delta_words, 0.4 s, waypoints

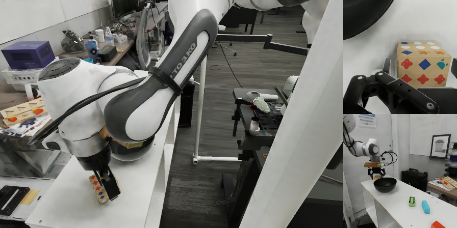R -174 469 294, 3 100 1, 61 -1 -79, 88. Camera 497, 0 60 80, 100 0 0

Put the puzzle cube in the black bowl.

R left 6 down 1 cw 1 tipleft 2
